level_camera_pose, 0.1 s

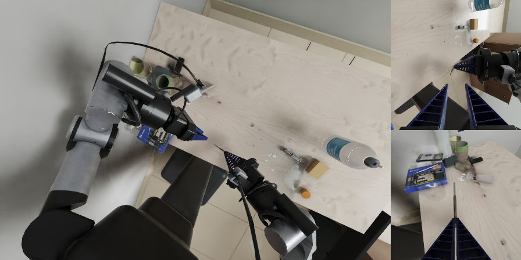R -18 611 -189, -66 56 50, 65 8 76, 5. L -87 511 -101, 60 69 -41, 55 -73 -41, 32. Camera 789, -21 96 -17, 98 21 0
R496653203434556550565508576005 L478628225560569459555427459032

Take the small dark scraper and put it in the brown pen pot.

R494646209432547556568511573000 L478628225560569460556428459032
